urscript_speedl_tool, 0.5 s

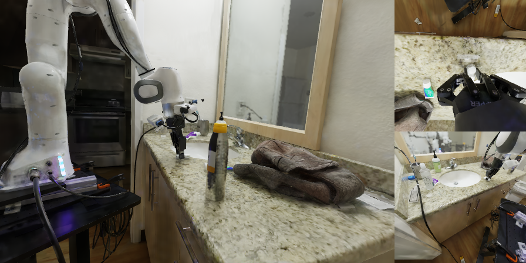R -58 223 777, 16 98 7, -39 0 92, 31. Camera 242, 1 15 99, 100 -5 0

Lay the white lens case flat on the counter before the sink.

speedl(in_tool([0.000, 0.001, 0.001, 0.00, 0.00, 0.00]), a=5)
rq_move(242)
